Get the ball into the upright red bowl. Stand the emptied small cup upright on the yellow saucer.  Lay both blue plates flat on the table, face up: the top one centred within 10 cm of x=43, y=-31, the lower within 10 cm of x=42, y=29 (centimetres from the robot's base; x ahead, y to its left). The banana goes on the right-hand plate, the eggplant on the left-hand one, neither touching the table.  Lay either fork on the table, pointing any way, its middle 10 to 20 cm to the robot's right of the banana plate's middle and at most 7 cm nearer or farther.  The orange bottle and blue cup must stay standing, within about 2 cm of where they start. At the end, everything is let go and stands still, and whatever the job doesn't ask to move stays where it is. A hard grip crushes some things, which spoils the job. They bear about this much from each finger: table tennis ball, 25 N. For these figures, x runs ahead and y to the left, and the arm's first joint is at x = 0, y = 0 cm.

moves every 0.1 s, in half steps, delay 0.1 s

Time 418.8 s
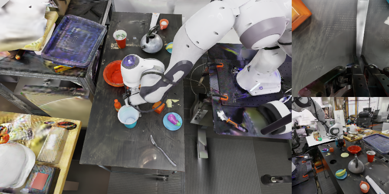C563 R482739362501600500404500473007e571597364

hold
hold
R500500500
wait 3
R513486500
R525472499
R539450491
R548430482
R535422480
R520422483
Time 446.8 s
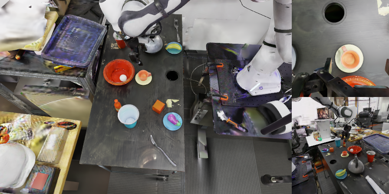C563 R494696399537593492478500402088e578584393

hold
hold
hold
hold
hold
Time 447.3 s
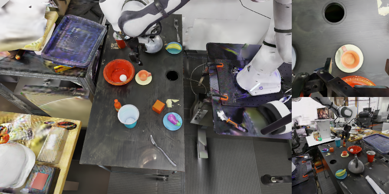C563 R494696399537593492478500402088e578584393

hold
hold
hold
hold
hold
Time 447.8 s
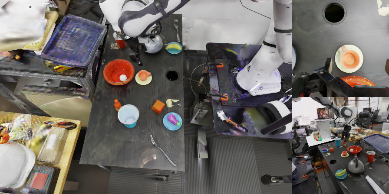C563 R494696399537592492478500402088e578584393

done
